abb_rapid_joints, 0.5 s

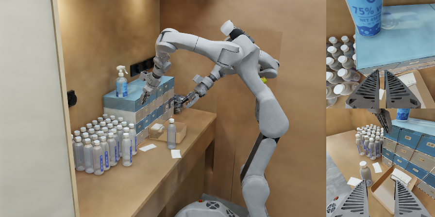R joints -117 -5 44 -151 11 -29 52, 260 -302 262, 67 36 -65, 48 -88 0, 77. L joints -58 -1 124 -92 -154 7 41, 534 -201 295, 45 -29 -85, -48 -88 5, 15. Camera 124 1776 991, 13 -93 -34, -99 -14 0
T_ROB_R: MoveAbsJ [-116.9,-5.4,44.4,-150.6,11.4,-29.1,52.3], vmax, fine, tool0;
T_ROB_R: g_MoveTo 76.6;
T_ROB_L: MoveAbsJ [-57.7,-0.9,123.5,-91.5,-154.3,7.4,40.8], vmax, fine, tool0;
T_ROB_L: g_MoveTo 15.1;

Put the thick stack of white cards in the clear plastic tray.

T_ROB_R: g_MoveTo 76.3;
T_ROB_L: MoveAbsJ [-59.4,5.5,127.3,-104.7,-148.8,2.9,39.2], vmax, fine, tool0;
T_ROB_L: g_MoveTo 28.0;
